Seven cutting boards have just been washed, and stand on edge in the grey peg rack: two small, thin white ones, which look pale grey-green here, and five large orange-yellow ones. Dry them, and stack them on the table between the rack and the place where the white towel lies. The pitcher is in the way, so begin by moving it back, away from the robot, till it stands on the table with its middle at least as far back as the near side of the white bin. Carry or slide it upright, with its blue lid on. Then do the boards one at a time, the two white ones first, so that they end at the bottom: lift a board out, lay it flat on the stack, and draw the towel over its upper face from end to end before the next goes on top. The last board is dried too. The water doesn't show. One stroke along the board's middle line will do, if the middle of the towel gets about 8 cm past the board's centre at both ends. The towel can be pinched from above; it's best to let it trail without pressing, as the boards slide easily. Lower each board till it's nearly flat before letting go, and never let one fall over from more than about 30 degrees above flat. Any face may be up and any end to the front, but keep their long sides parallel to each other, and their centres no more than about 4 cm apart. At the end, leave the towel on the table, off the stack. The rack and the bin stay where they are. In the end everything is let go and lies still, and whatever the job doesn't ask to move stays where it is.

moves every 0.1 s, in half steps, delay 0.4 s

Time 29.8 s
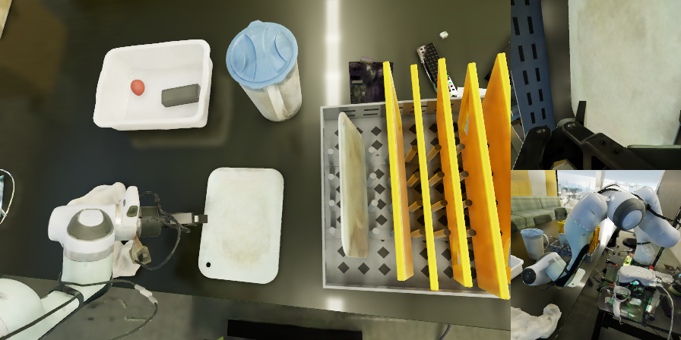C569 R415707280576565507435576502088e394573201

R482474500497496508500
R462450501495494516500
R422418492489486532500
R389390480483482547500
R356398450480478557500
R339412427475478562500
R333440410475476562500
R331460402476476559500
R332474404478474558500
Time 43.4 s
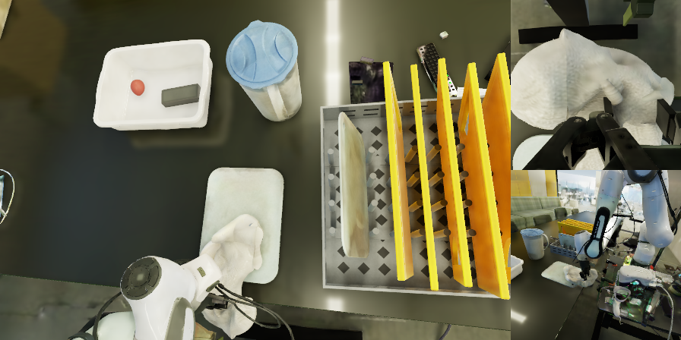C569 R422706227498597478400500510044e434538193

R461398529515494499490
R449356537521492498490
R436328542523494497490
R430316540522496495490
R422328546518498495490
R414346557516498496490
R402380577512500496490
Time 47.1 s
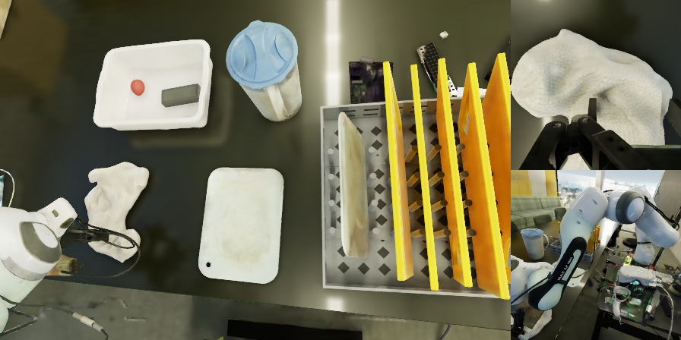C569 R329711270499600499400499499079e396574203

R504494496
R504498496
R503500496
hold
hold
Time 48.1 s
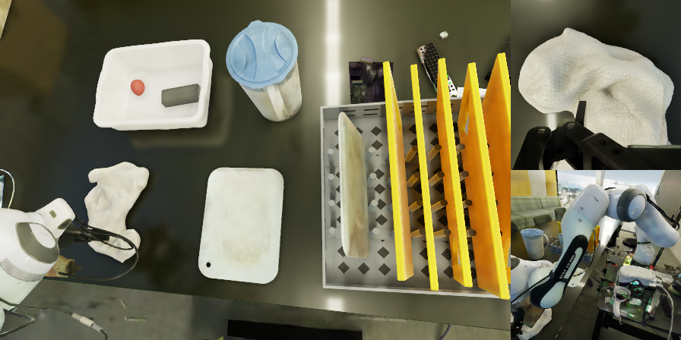C569 R330709270500600501400500501088e396572202

R503440501
R511390499
R520350495
R556332492496500496460
R588328491494500492460
R633364493493500490460
R666400496495498489461
R689438496495498489470
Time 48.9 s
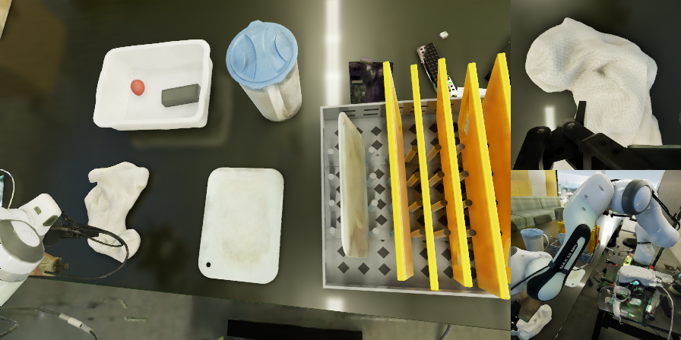C569 R329696272499600503400499501087e399565200

R696460497495496489480
R694468498496494488490
R687468502497494490500
R682466504500494491500
R677466509500494491500
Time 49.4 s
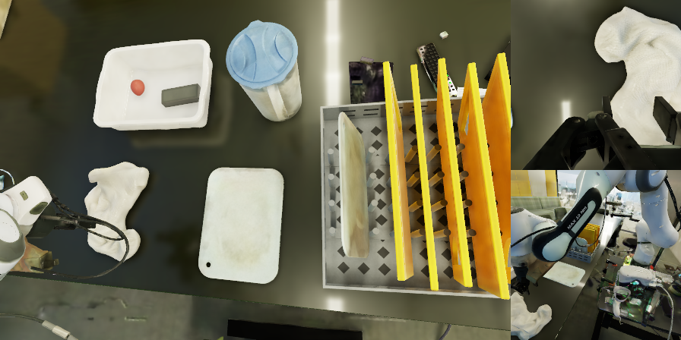C569 R353673276505600504400505504041e411546192

R676466511500494491500
R674466512501492493500
R674466515503492492500
R675466517503492492500
R675466517503494492500
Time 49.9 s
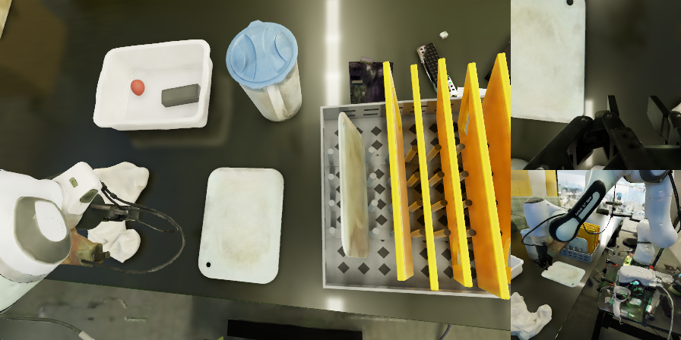C569 R389668279513599503401513505036e423537187

R673466518503494492500
R672468520503494492500
R672468520501492493500
R673470522500492491500
R673472527500492491500
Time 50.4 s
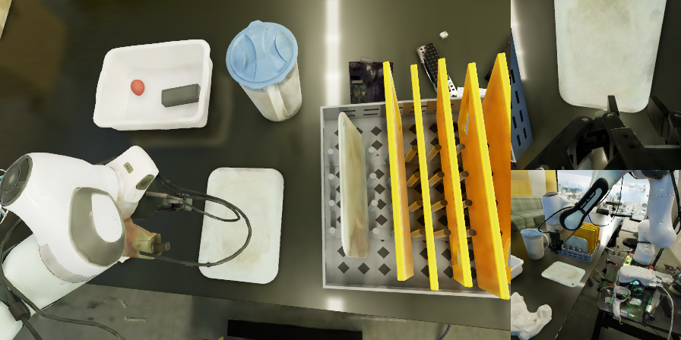C569 R424662283520598505402520506036e433532183

R674478528501492493500
R674484533501492493500
R676492536501494493500
R678502542501494493500
R659516545500492496500
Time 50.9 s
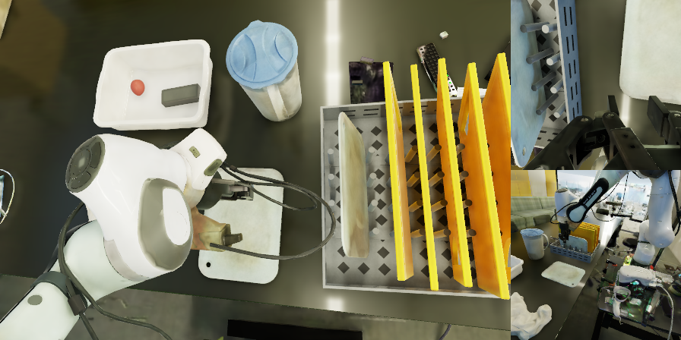C569 R458657286526596506403525506036e441530181

R643528547498492496500
R602540542497492499500
R570546541498494501500
R537538537498494501500
R517528534499494503500
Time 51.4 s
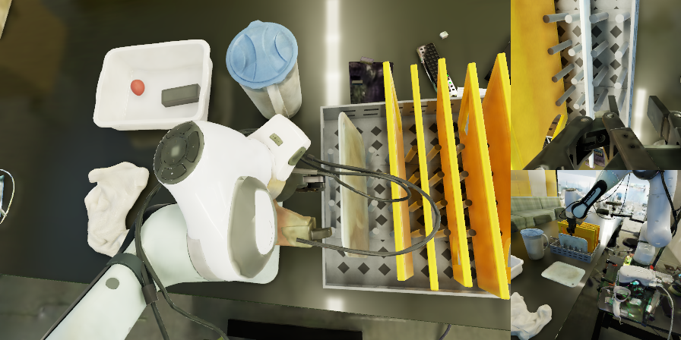C569 R491654287529595508405529507036e448531184

R508516529499494503500
R505510527
R506506524
R506508524
R505508520
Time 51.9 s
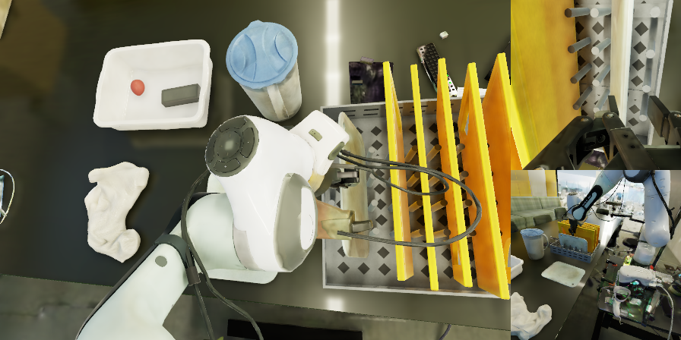C569 R502659289530595508405530506036e451535189

R503508514
R502506508
R499504503
hold
R498496496
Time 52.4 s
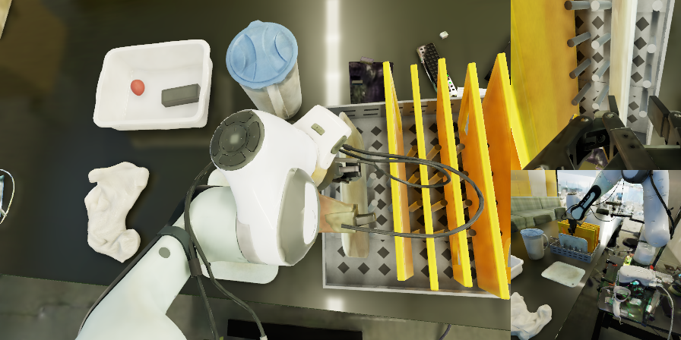C569 R502659292529595508404529504036e451536191

R498496496
R498496496
R498496496
R498496496
R498496496
R498496496
R498496496
R498496496
R497496495
R497498495
R497498495
R497500495
R497500495
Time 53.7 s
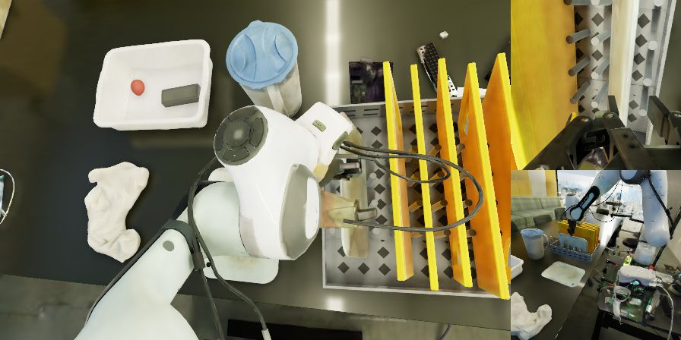C569 R502660293529595508404529503036e451537192

R497502495
R498502496
R498502496
hold
hold
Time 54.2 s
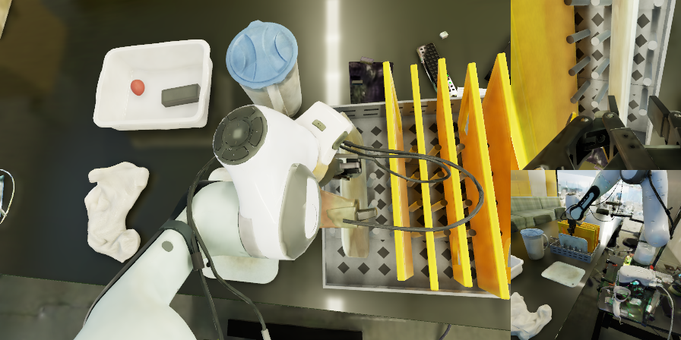C569 R502660293529595508404529503036e451537192

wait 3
R507520501
R512538501
R515550503
R518546509
R519548515502500499500
R518544518
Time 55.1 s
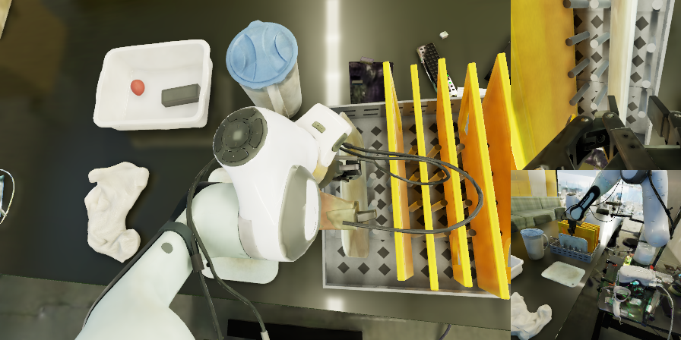C569 R502661292529595507404529503036e451537192

R517542520
R519538524
R517536525
R518534527
R518532527
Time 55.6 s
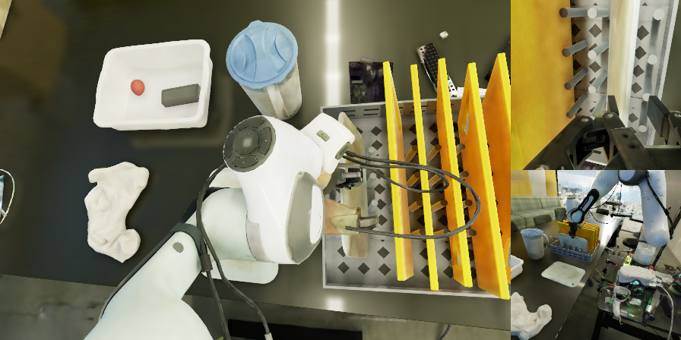C569 R503667290529596505404528503036e452539194

R518530527
R516526528
R514520529
R512516528504500500464
R512514528504500500464
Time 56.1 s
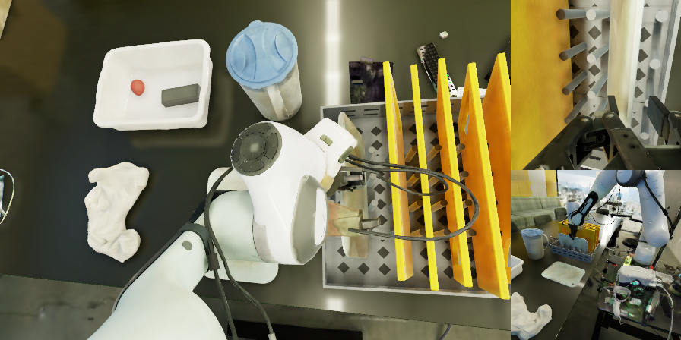C569 R504671289528596505404528503036e452541196

R514514527504500500468
R513514525504500498478
R509514522504498498487
R501516520502498499495
R502516517502498499495
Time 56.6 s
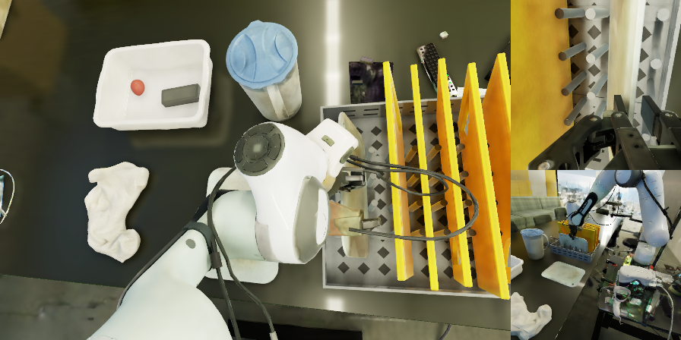C569 R505672290528596505404528504019e453541197

R503516514502498499495
R503516514
R503516514
R503516514
R503516514
R503516514
R503516514
R503516514
R503516514
R503516514
R503516514
R503516514
R503516514
R497486515
R489458514
R477408516
R466360513
R446322500
R434304489500500496495
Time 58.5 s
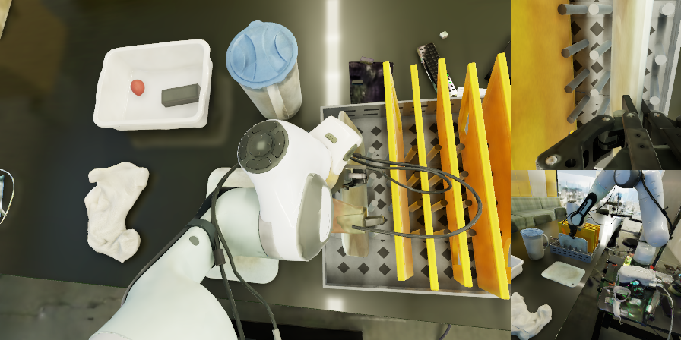C569 R506671291529596506404528504006e453541197

R396348468499500485495
R365400450498500474495
R340462436496500466495
R328504426496502462495
R332522426497502459495
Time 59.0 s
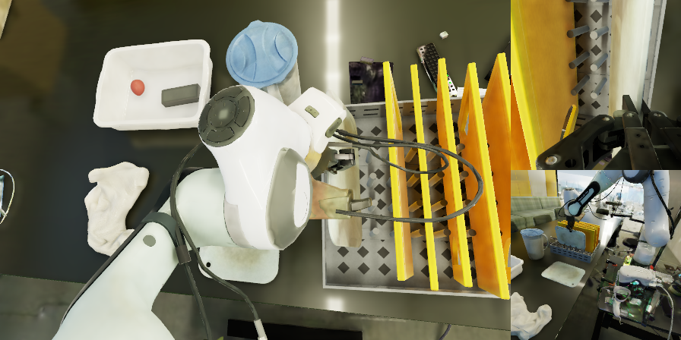C569 R499650295529595508404529504006e450535189

R343522429501502457495
R355530439502502456495
R362538449503502453495
R377566466502502452495
R390590482503502449495
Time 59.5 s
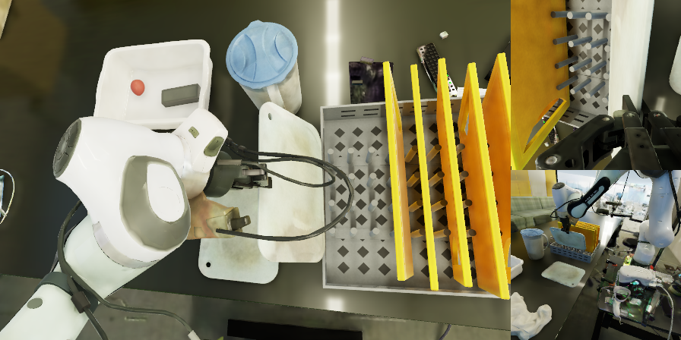C569 R467646287547588506412547501006e440530180

R404614501502502447495
R413626519503502445495
R425630529503502445495
R432626534506502445495
R447612536506502450495
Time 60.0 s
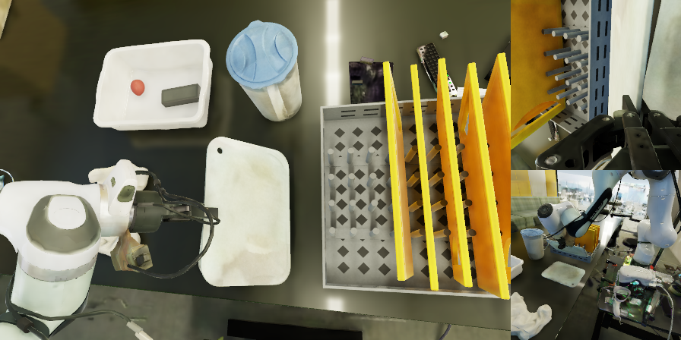C569 R438659276567574505425567500006e426536185

R458594537508500453495
R469582536509500455495
R476574532508500458495
R482560531509500460495
R486552530508498462495
